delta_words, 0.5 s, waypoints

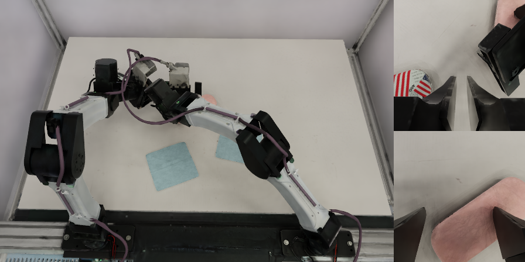R -54 881 619, 11 54 83, 99 -6 -9, 84. L -150 850 618, 68 50 54, 63 -1 -78, 12. Camera 938, -1 87 49, 100 1 0

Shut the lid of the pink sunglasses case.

R right 22 up 42 near 13 tipnear 4 ccw 3 tipleft 3 open 1 L right 0 tipaway 0 open 1
